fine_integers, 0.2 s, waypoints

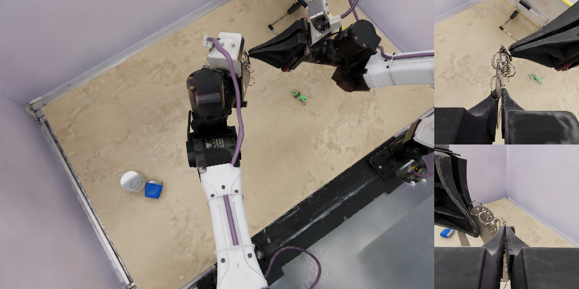R 401 -12 279, 53 81 25, 84 -55 -1, 2. L 381 47 257, 55 -76 -34, -73 -64 23, 5. Camera 159 252 809, 20 -14 -97, -55 -83 0
40110,-1180,27928,-13796,-7336,-17710,196,38054,4737,25652,20243,-7324,12457,460

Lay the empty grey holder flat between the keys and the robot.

40270,-1316,29168,-12986,-7053,-17967,0,37355,3645,26327,19880,-6440,11905,0
